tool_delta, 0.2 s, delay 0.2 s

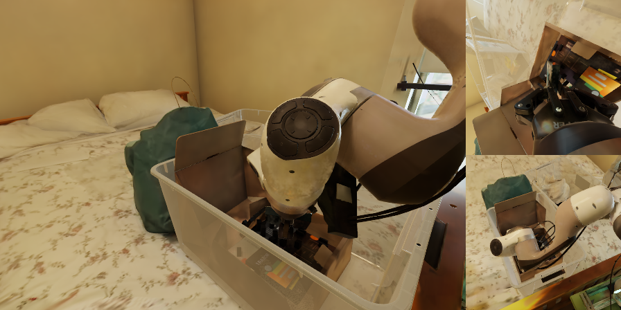R 123 344 412, 17 80 58, -21 60 -77, 18. Camera 441, 0 42 91, 100 1 0

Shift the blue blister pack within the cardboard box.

R502499500500500500482
